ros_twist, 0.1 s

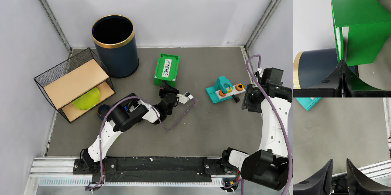R 223 -383 188, 40 -14 -90, -33 -94 -1, 26. L 427 -36 82, 97 -19 -13, -13 2 -99, 0. Camera -157 31 965, 48 3 -87, 1 -100 -3

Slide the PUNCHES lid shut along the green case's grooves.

right_twist: {linear: {x: 0.000, y: 0.000, z: 0.000}, angular: {x: 0.00, y: 0.00, z: 0.00}}
right_gripper: {position: 0.026}
left_twist: {linear: {x: 0.000, y: 0.000, z: 0.000}, angular: {x: 0.00, y: 0.00, z: 0.00}}
left_gripper: {position: 0.000}
